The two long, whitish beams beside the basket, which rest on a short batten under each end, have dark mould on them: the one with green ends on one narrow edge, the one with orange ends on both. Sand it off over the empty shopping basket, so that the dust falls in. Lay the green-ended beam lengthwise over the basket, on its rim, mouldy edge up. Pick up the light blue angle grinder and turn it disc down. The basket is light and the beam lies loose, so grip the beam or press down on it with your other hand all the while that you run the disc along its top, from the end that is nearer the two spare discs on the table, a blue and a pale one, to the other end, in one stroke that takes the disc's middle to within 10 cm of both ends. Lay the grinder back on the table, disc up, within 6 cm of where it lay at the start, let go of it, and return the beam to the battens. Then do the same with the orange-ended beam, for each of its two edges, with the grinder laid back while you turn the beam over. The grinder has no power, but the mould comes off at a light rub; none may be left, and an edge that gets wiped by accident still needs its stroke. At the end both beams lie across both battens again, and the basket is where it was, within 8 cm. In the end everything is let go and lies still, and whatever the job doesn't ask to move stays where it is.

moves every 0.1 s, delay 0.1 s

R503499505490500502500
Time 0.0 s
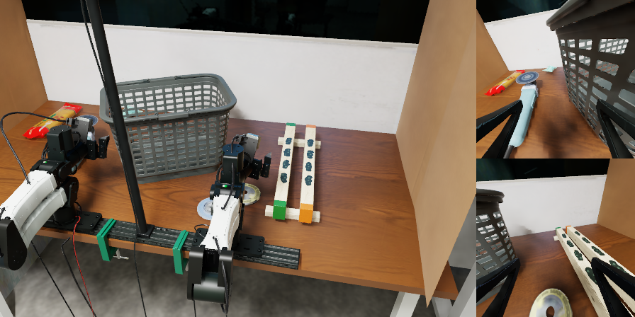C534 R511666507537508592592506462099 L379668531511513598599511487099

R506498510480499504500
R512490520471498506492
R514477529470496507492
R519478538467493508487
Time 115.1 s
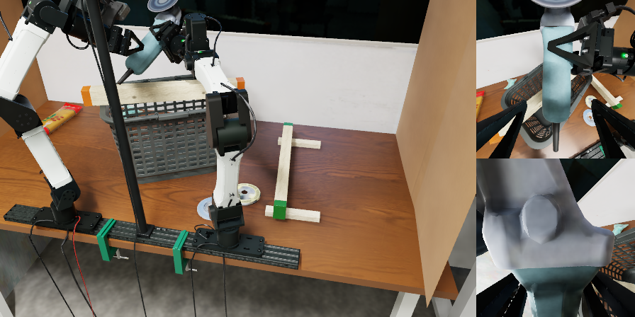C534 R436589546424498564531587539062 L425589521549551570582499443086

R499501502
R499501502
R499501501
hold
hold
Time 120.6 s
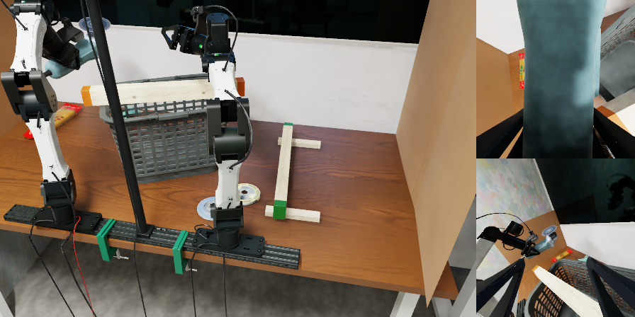C534 R450585540423492563558531575086 L361620556504583556590521462056

R503581527497496482500 L486499509518499491490
R503582527497496482505 L496505508520498488490
R504585528496496482505 L504503503521497486490
R505588528495496483500 L510499502524496486490
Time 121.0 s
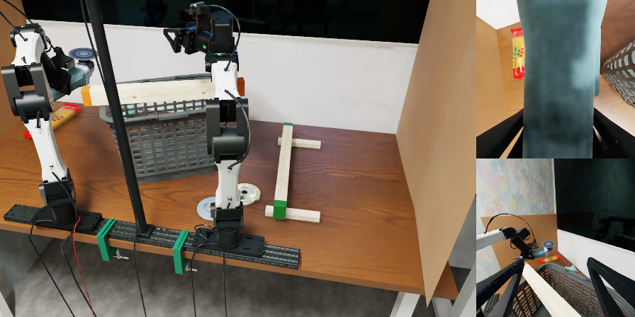C534 R452582539422487561561499579089 L347646560501589545594515468056

R505589529494496483500 L513495506527494486490
R506592529493496484500 L514493512529492486490
R507593529493496485500 L514495515528491485490
R508594529493496485500 L513494518527491486490
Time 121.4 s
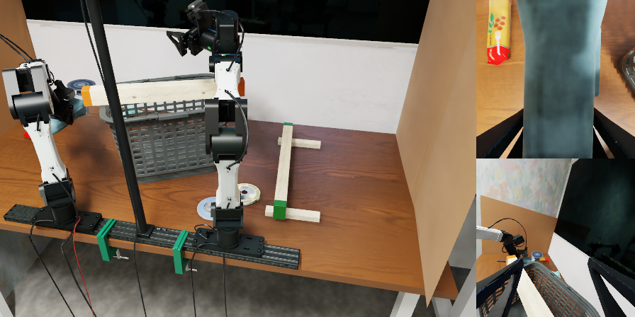C534 R455580537419483556559468574090 L344674556501591542597509479056

R508593528493496486500 L511493521526492487490
R509591527494497486500 L509484527527496490490
R510591527494497487500 L508479534527499492490
R511590526495497487505 L507476539527501493490
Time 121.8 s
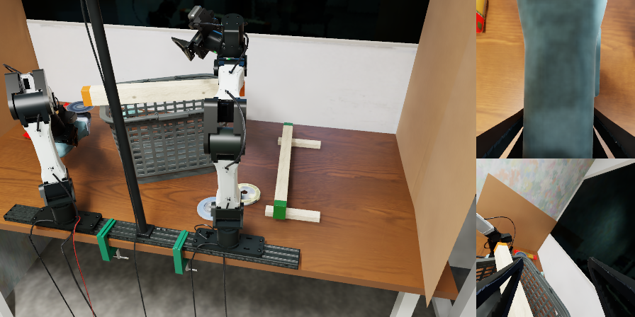C534 R458581535417481552552440561090 L345693552501590543599504489056

R511589525494497488505 L507478540525502493490
R512588524494497488500 L508477537523503492490
R512587524494497488500 L508474536522503492490
R513586523495498489500 L507473534521503493490
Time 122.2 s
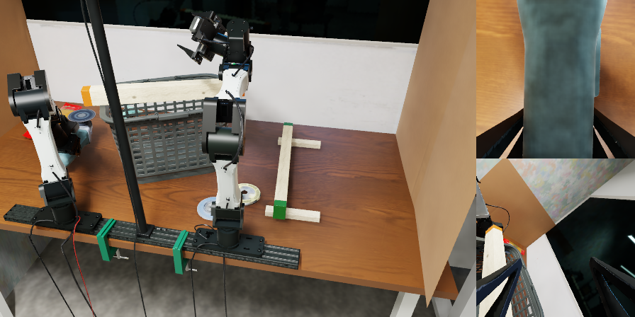C534 R461582532414480547541418540094 L345703553501590544600504491056

R513585523495498490500 L506473533520502494490
R514585524494498490500 L506478527516501494490
R515584525493499491500 L505485521513500494490
R515583525493499492500 L506494512508499494490
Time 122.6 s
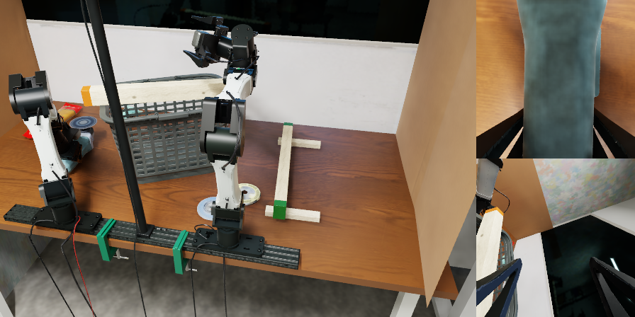C534 R463584529411480542527405512094 L345709552501590544600503491056

R516582525492499493500 L507504503503498494490
R516581526490499494500 L506499503502498494514
R516581528488500495500 L506495503502498495500
R516579530485500497500 L506490504502498495528
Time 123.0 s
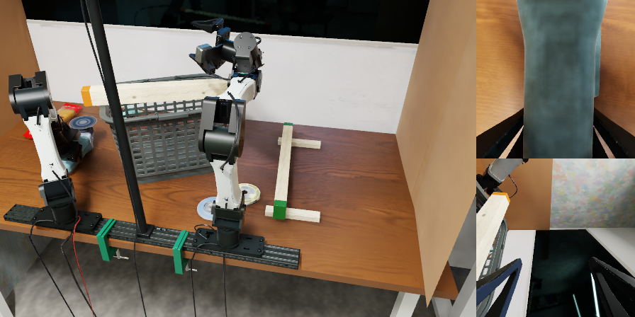C534 R466587525409482538512402484094 L345709553502589545600502491063

R515577531483500498500 L505485504502498495517
R514574534477500502500 L503484507504498496508
R513572536473500505500 L502483511506498497500
R512570537470500507500 L501484510506498498500
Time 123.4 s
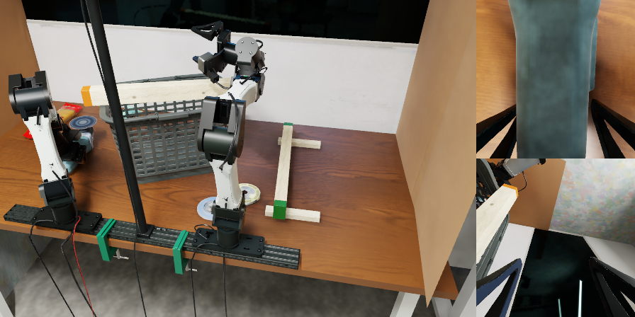C534 R467589523408485536503405469094 L346710551504591542600499491085

R512570538468500508500 L501485510506498498500
R513569539467500508500 L501485510506498498500
R513569539467500509500 L501485510506498498500
R511563535470500508500 L501487509505498498500
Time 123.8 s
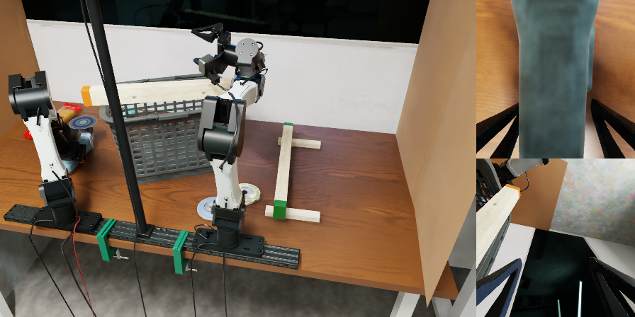C534 R467591524408486536503404471094 L346708552504590544600499492085

R508552527475500507500 L501492506503499498500
R505537515482500505500 L501497503
R503524507489500503500
R501515504493500502500
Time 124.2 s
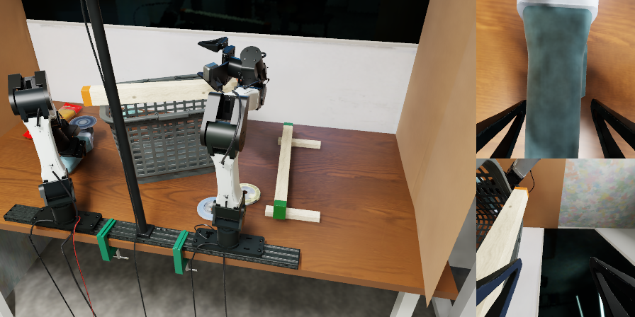C534 R469603531408489539508401489094 L347706553505588547600498493085

R500509503495500501500
R500505501
hold
hold
